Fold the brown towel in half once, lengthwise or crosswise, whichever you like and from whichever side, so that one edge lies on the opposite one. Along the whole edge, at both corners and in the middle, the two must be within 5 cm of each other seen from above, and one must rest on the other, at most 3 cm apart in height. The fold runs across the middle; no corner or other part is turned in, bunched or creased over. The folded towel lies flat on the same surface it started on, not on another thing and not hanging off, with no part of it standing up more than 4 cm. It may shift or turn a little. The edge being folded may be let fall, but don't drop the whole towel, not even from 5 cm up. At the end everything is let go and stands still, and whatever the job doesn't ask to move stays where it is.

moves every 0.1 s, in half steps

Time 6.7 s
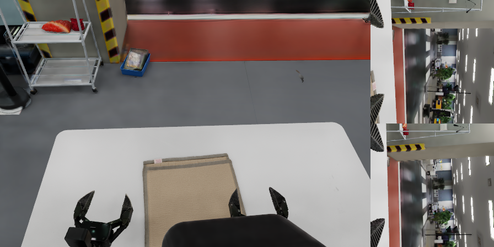C548 R547689357492497600600505508095e567672209 L444693356513500599599498487095e445672209

R506520503486496503460 L490500499
R511538506472492509460 L480500500
R518536504469492509460e557500505 L472500500e448492502
R517534506469494509473e571502517 L473502499e435488500
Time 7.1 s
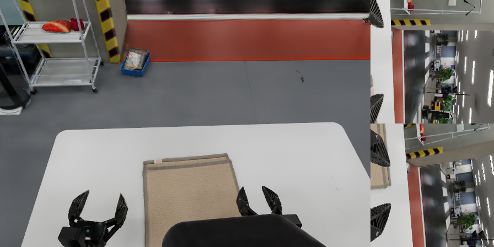C548 R549698357487517598599513510055e572672210 L440693356512499599599497488095e440671209

R510534507469492506489 L480504497
R509532508469490509500 L480506497
R511534508469492509500e551506542 L476504499e452486503
R513534510470492507500e558506552 L473502499e446484503
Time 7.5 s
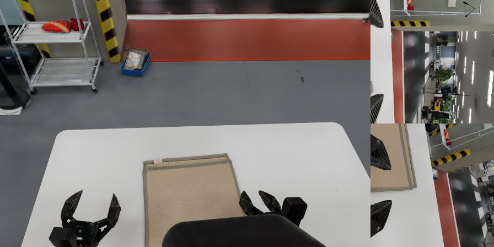C548 R550707357479540589597523513049e581673216 L435693356512499599599497488095e432670209

R509536508470490507500 L480506497
R510536510470494507500 L480506497
R510518510483498503500 L484504499
R506514508486498503500e531498539 L484502499e476490502
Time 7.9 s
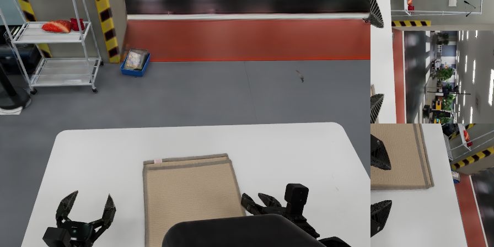C548 R551714358473554580595530512049e586675226 L431693356512500599599498488095e428668210

R497526503480494506500e536498547 L484500499e473490502
R501526504480494503500 L486504497
R503512506489498503500 L493504499
R501508507492500503500 L493502499
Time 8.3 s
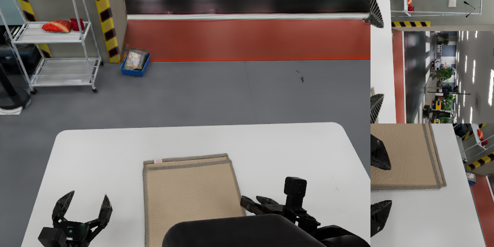C548 R550718358469562572593534512049e590675233 L429693356513500599599498487095e425667210

R499514501490498501500e516496524 L492502497
R499512504492498503500e521494527 L490502499
R499514501490496501500 L490502499
R494516500489496503500 L490502499
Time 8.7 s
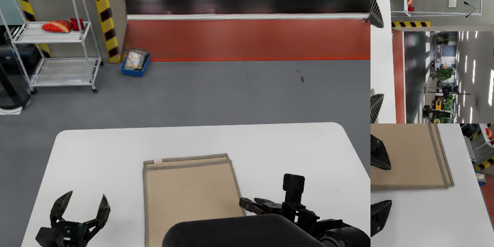C548 R549721358466567566592537511049e592674238 L428693356513500599599498487095e424667210

R497512503489498503500 L490502499
R503508503493500501500 L493502499
R501500504e511496506 L496500499
Re511496500
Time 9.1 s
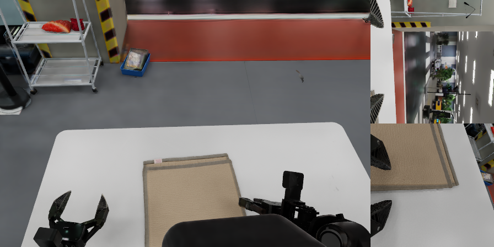C548 R549723358465569563592538510049e592674241 L427693356513500599599498487095e424667210

hold
hold
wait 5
R500506500
R499512501
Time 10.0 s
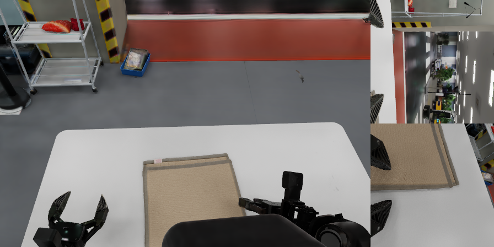C548 R549723359465569563592538510049e593674241 L427694356513500599599498487095e424667210

R497516500
R497514497
R497514497
R494516497
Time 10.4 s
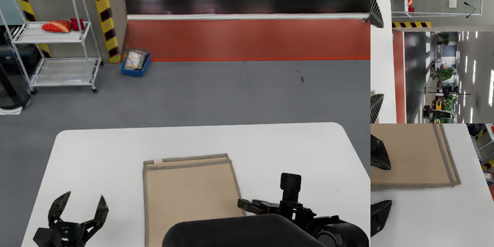C548 R548726359465569564592538510049e593674241 L427694356513500599599498487095e424667210

R494516497e511496497
R494516497e513496499
R496518496
R493516496
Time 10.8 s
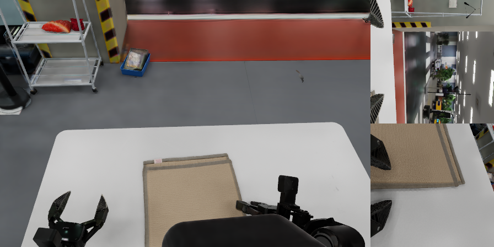C548 R547729359465569563592538510049e594674241 L427694356513500599599498487095e424667210

R494514497
R494516497
R493518496
R500500500500500500500
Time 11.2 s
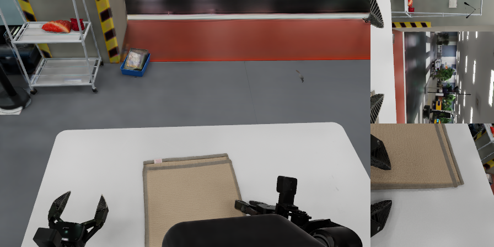C548 R547729360465568565592538510049e593674241 L427694356513500599599498487095e424667210

R500500500
hold
hold
R501502499500500500460
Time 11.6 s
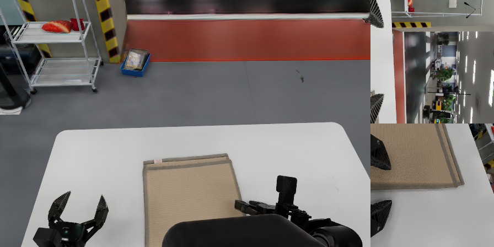C548 R547729360465568564592538510044e593674241 L427694356513500599599498487095e424667210

R501502499500500500460
R499502499500500500461
R499502499500500500480
R499500499500500500492
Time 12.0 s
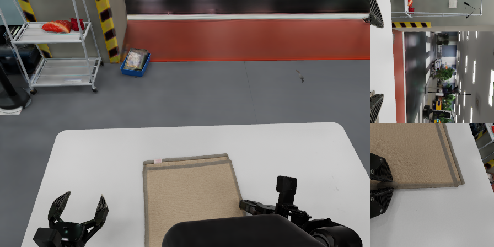C548 R547730360465568564592538510009e593674241 L427694356513500599599498487095e424667210

R499500499501500501492
R500500500501500501492
hold
hold
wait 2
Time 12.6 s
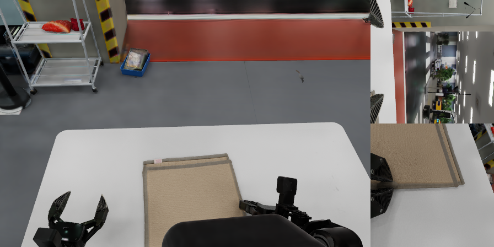C548 R547730359465568564592538510009e593674241 L427694356513500599599498487095e424667210

R492452500
R486404500
R470374507
R462378507
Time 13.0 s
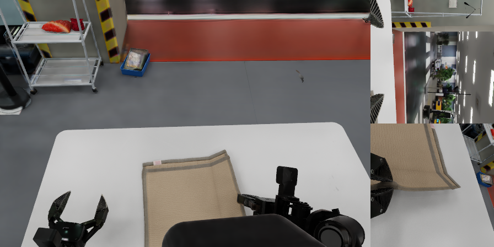C548 R542713358465569563592538510009e590675244 L427694356513500599599498487095e424667210

R441388503
R432396503e466504545
R415412500e475500545
R405430496
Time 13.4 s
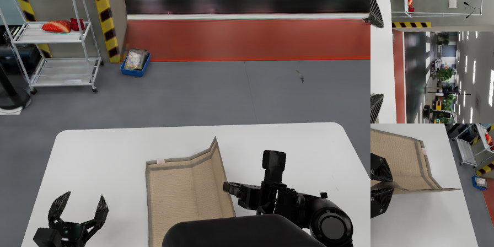C548 R528695357466569564592537509009e581676252 L427694356513500599599498487095e424667210

R404450492
R417466493e480498526
R426476495e497494525
R450488493
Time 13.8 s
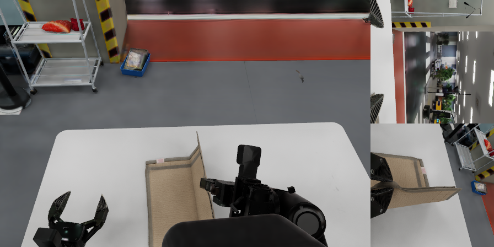C548 R512689356465568565592538510009e575676257 L427694356513500599599498487095e424667210

R446494492
R438500495e490496518
R419500490e493494524
R449504492
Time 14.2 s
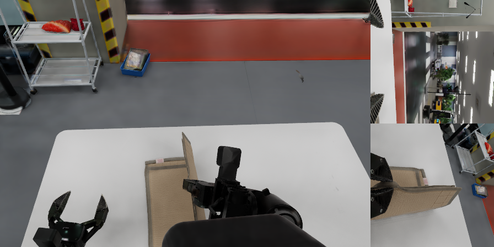C548 R500689355465568565592538510009e573676260 L427694356513500599599498487095e424667210

R449510492
R442518496e492496517
R426522489e493494524
R452518492
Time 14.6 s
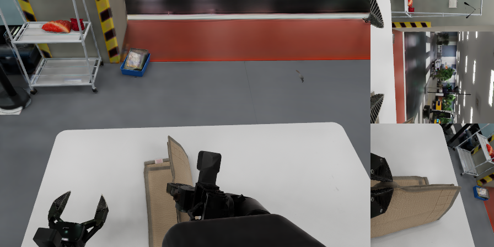C548 R489692353465568565592538510009e571675262 L427694356513500599599498487095e424667210

R455526492
R448534496e493494518
R436544490e493492524
R459530493
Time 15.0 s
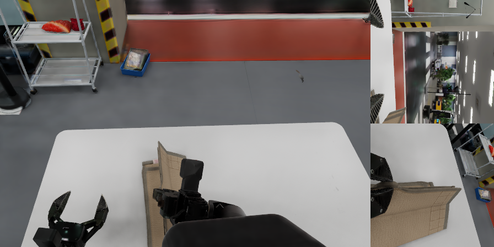C548 R479699352465568565592538510009e569674265 L427694356513500599599498487095e424667210

R465536493
R459546496e493494516
R455558492e493492521
R469542494
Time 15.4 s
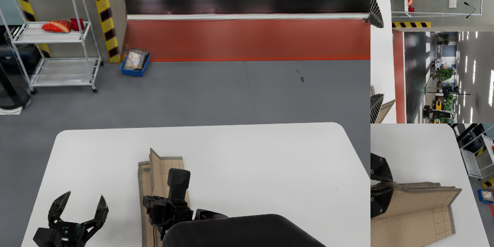C548 R471708351465568565592538510009e567674267 L427694356513500599599498487095e424667210

R480536497
R482534499
R486536497e503492520
R490530496e509490525
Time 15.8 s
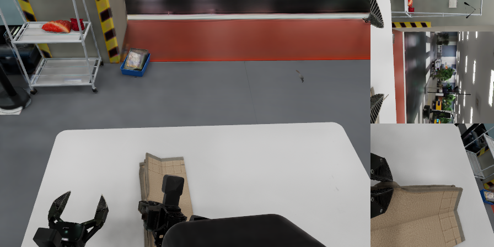C548 R468715351464568564592539510009e566673268 L427694356513500599599498487095e424667210

R494524500
R494518500
R494514500
R494512500e503492520
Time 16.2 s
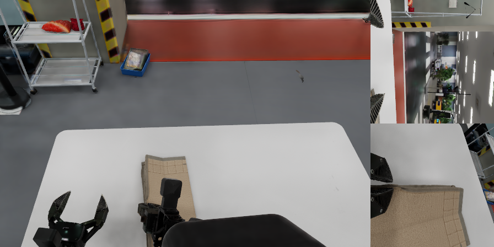C548 R467718351464568564592538510009e566672270 L427694356513500599599498487095e424667210

R494514500e506490523
R496514501
R497510500
hold
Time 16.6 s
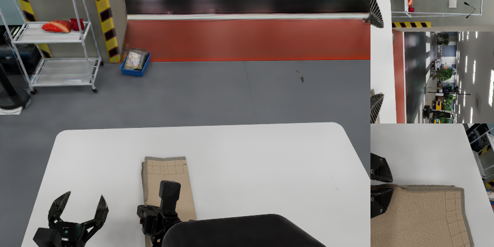C548 R466721351465568564592538510009e567671272 L427694356513500599599498487095e424667210

Re501496510
Re501496510
hold
hold
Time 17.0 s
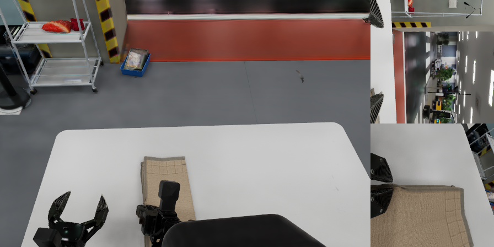C548 R465720351464568564592538511009e567671273 L427694356513500599599498487095e424667210

hold
R501500501499500499530
R501500501499500499530
R499500501500500500525
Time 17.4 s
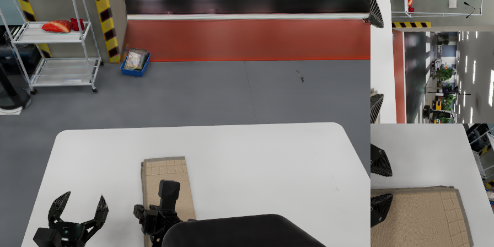C548 R466720351465568564592538510032e567671273 L427694356513500599599498487095e424667210

R500500500500500500510
hold
hold
hold
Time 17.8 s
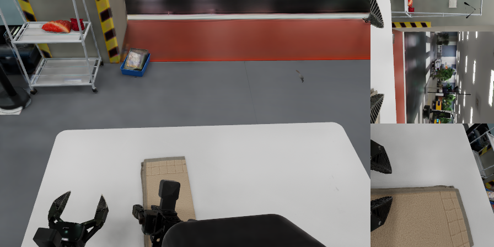C548 R466721351465568564592538510037e567671273 L427694356513500599599498487095e424667210

hold
R510470496
R521440490
R528408491
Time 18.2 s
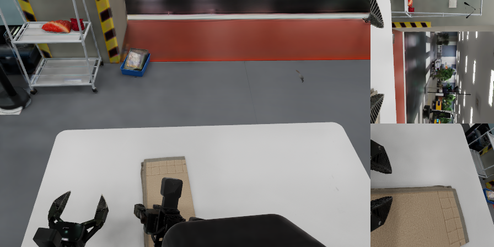C548 R469713349465569564592537510037e570670274 L427694356513500599599498487095e424667210

R534394491
R520430497
R506474503e513494510
Re507496507
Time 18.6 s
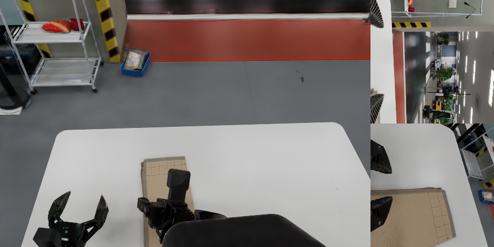C548 R472702348465568564592538511037e574669275 L427694356513500599599498487095e424667210

hold
hold
hold
hold
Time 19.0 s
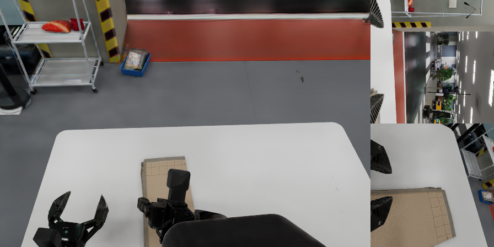C548 R472702348465568564592538511037e575669276 L427694356513500599599498487095e424667210

hold
hold
hold
hold
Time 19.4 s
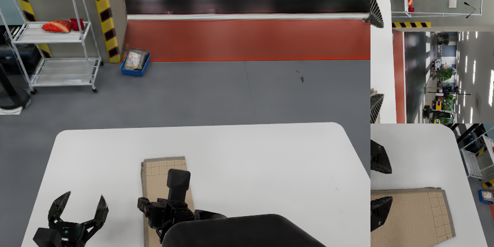C548 R472702348465568564592538511037e575669276 L427694356513500599599498487095e424667210

hold
hold
hold
hold
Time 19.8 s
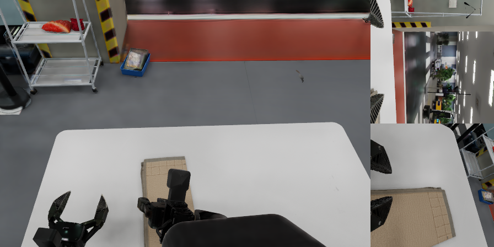C548 R472702348465568564592538511037e575669276 L427694356513500599599498487095e424667210

done
